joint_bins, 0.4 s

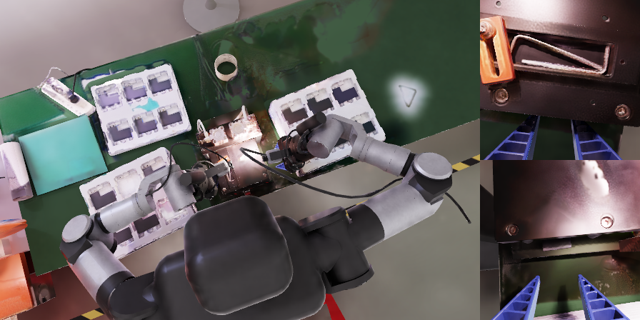R joints -13 -80 32 -121 -87 54 -144, 248 -230 75, 3 48 -88, 100 -7 -1, 45. L joints -50 42 -64 -119 52 73 89, 259 -1 55, 5 -37 -93, -99 -13 0, 38. Camera 132 -55 1176, 14 -5 -99, -34 -94 0

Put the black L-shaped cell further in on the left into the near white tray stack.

128 128 128 128 128 128 128 111 129 162 135 120 160 114 173 64
